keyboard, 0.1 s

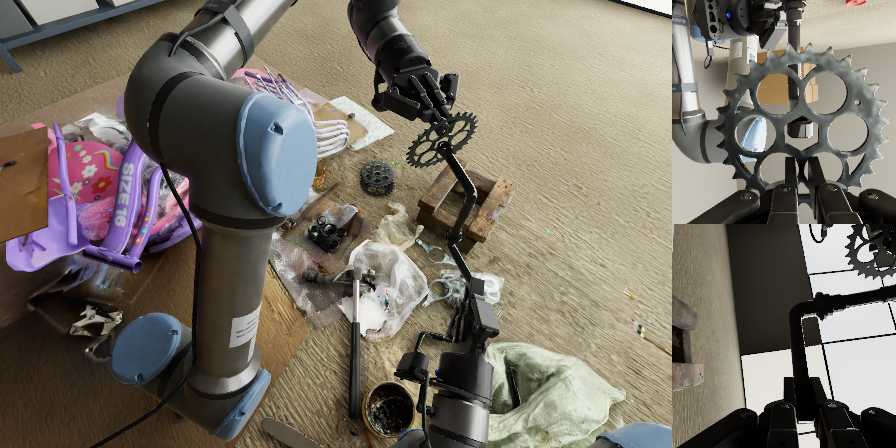R 234 483 204, 29 -14 95, 5 -99 -16, 13. L 162 298 383, 33 12 -94, 94 -5 33, 10. Camera 779, 1 83 56, 100 -1 0

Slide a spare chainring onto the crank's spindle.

R> x12 L> d2 f1 s6 x10
